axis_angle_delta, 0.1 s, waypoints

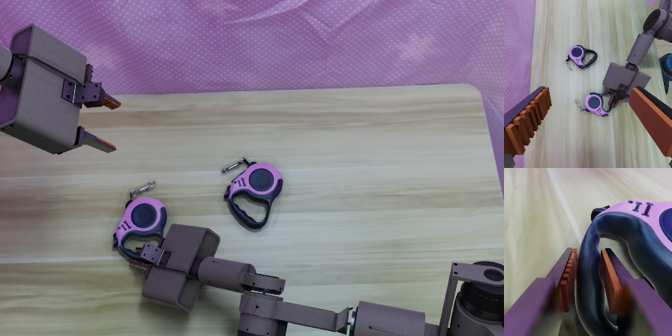R 377 207 21, 29 77 -56, 94 -35 1, 18. L 476 202 348, 0 -56 -83, -100 1 0, 61. Camera 86 4 1069, 41 0 -91, 0 -100 0

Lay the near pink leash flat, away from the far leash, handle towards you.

right position: 0.0 0.0 -0.1; rotation: 0.23 -0.96 0.15 0.4; gripper: 3.3
left position: 0.0 0.0 -0.1; rotation: -0.81 0.47 -0.35 0.2; gripper: 6.2
